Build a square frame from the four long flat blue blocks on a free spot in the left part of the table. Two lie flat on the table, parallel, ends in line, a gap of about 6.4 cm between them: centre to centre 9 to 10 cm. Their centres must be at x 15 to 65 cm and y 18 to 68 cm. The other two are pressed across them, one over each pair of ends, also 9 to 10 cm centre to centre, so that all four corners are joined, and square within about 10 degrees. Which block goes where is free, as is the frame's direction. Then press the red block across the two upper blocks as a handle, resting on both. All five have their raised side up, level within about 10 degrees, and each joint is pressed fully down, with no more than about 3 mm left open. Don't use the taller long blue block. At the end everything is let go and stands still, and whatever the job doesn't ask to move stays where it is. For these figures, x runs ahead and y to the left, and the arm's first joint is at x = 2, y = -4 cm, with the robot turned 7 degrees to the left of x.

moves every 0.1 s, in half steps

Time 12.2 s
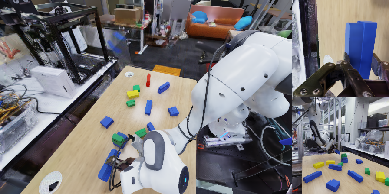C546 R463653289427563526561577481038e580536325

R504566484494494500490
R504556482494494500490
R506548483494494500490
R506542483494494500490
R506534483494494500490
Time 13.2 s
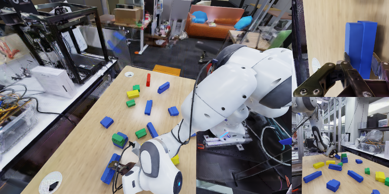C546 R462667289427563526560578481038e574544321

R508516486496494499490
R508510486496494499490
R510506487496494499490
R513506487496494499490
R513506487496494499490
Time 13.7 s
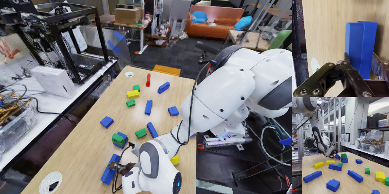C546 R462668288427563526560578481038e573545320

R513506487496494499490
R513506490496496499490
R511506494
R511506497
R511506500
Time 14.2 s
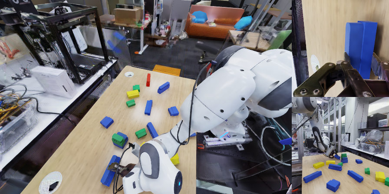C546 R462668287426563524560578482038e573545320

R511506500
R511506500497500497514
R511504500497500497507
R511504500497500497507
R509504503
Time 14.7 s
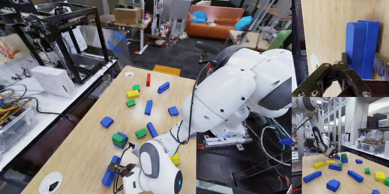C546 R462668287426563523560578481046e573545320

R510504501
R509504503
R509504503
R509504503
R509504503
R509504503
R509504503
R509504503
R517502500
R525498497
R537484494499500490500
R547470493496500482500
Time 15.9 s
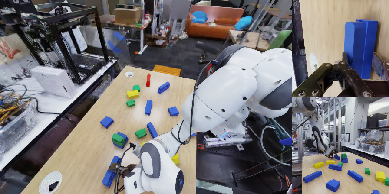C546 R464669286427565522562576480045e574544321

R542432494496502476500
R531392500496500476500
R523360525497498477500
R523344551497498480500
R532378582497496477500
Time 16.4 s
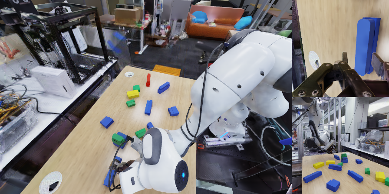C546 R468653285437575519571566476045e581535327

R542416600497496475500
R549452607497496472500
R540474582497496477500
R539482578497494477500
R540484579496494476500
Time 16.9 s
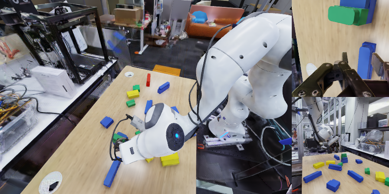C546 R473647301448584515580554475045e587526338

R543484587496494473500
R533480572497494480500
R534478576497494480506
R539480578497494477506
R543480587496492473500
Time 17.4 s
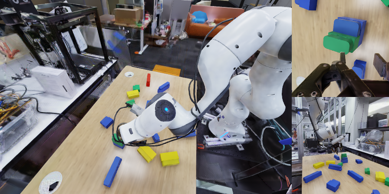C546 R477647313459591511587542473051e590524344

R534480570497492480500
R537480576498492479500
R542484578498492476500
R547484586498492470500
R540484568498494476500
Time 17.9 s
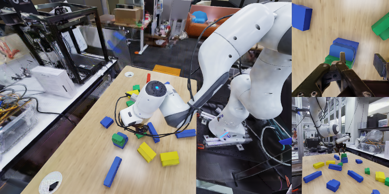C546 R482647330472596506592529474051e594521349

R540482570497494475500
R544484572496492473500
R549484582494492469500
R539482563496492476500
R536478563496492476500
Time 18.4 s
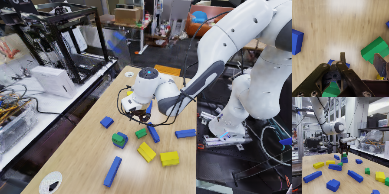C546 R488647344485599504595515474051e596520352

R534478562493490473500
R536478572491490469500
R526478556493492476500
R524478561491492475506
R527482563490492473506
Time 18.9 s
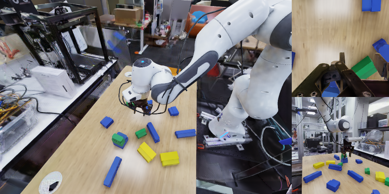C546 R493647356498600502597503475053e597520355

R529484573488490469500
R517486556490492476500
R516490558487492476500
R519492561487492473500
R523492571486492469500
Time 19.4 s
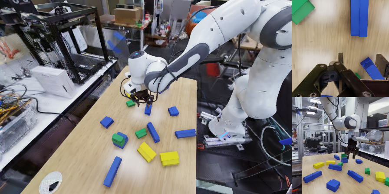C546 R500646371514599500596486477057e594521359

R513490555487492476500
R512496559487492476500
R516500561487492473500
R519502566486492472500
R512502556489492477500
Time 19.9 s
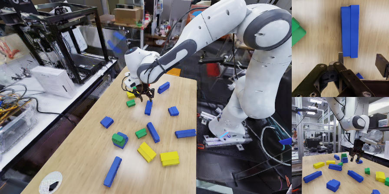C546 R504647383527596496594473478057e590524363

R503516540491492483500
R499524521493492487500
R499528507493492490500
R499524504491492492500
R497518506493492493500
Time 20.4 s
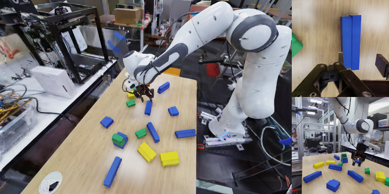C546 R506654388533594495592467479057e584529366

R496512507494492494500
R494508509494492497500
R493508507494494497500
R492508509494494497500
R492508509496494499500
